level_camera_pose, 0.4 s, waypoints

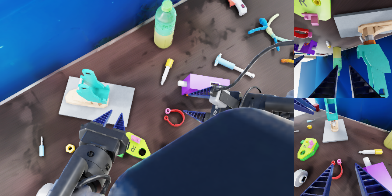R 121 784 223, -85 46 25, 28 0 96, 50. L -84 735 176, 21 63 75, -96 -2 29, 27. Camera 878, 0 96 29, 100 0 0
R530696306415546525528500596050 L479684294521563575404498529027

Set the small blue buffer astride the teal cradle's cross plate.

R568706302416543532536500593051 L478701269519589542410499543027
